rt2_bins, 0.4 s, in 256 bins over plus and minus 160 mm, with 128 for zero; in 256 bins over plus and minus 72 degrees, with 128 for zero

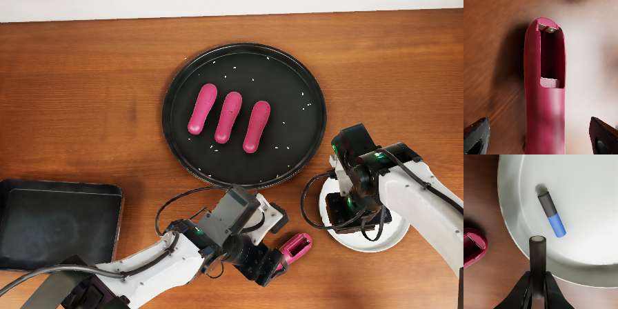R 226 -152 70, -12 7 -99, 14 -99 -8, 9. L 171 -8 45, -3 -60 -80, -62 -62 49, 72. Camera 29 37 925, 37 3 -93, 0 -100 -3

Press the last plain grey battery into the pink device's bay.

0 127 176 133 111 152 81 255 115 125 125 132 87 123 61
